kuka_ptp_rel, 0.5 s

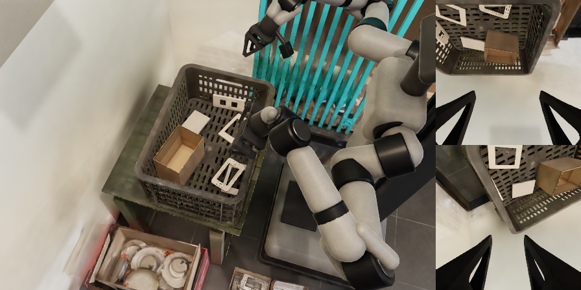R joints 1 72 29 -144 -10 -34 -80, 410 -185 840, 43 24 -87, 27 88 38, 45. L joints 32 101 93 -140 12 -47 -79, 356 175 906, 55 -3 -84, 3 100 -1, 89. Camera 265 661 1702, 14 -49 -86, -96 -29 0

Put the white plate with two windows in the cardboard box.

R: PTP_REL {A1 -28.45, A2 -19.61, A3 -47.15, A4 18.19, A5 -22.22, A6 -5.13, A7 -12.52}
R: GRIP(46.1)
L: PTP_REL {A1 0.90, A2 -7.51, A3 -1.54, A4 7.13, A5 0.95, A6 -14.04, A7 -4.93}
